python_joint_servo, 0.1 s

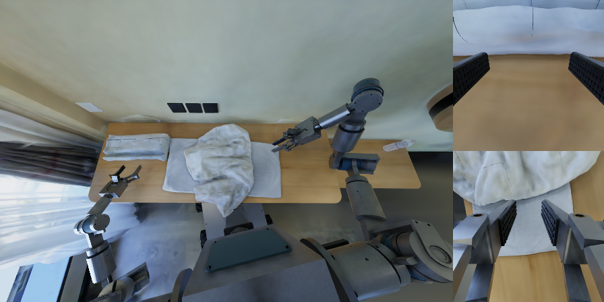R joints 156 -62 -100 -88 75 135 -22, 403 -270 238, 2 42 -91, 90 -41 -17, 32. L joints -71 -67 70 -119 -44 54 19, 518 558 64, 79 -16 -59, -20 -98 0, 93. Camera 246 20 874, 28 -6 -96, -21 -98 0
right.servo_j([2.718, -1.083, -1.741, -1.532, 1.316, 2.355, -0.376])
right.gripper.move(0.032)
left.servo_j([-1.240, -1.165, 1.226, -2.085, -0.770, 0.940, 0.333])
left.gripper.move(0.093)

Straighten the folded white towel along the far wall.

left.servo_j([-1.224, -1.191, 1.227, -2.073, -0.769, 0.899, 0.361])
